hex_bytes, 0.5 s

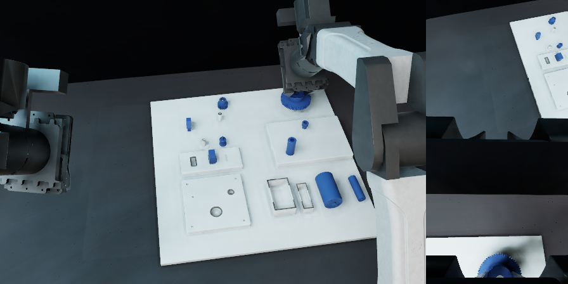R 162 663 698, -7 79 61, 99 -1 12, 30. L -232 530 378, 7 79 61, 99 0 -11, 30. Camera 708, -1 76 65, 100 2 0

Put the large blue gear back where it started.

7A27FD8A88107E97F2C1F80080080080080080099B
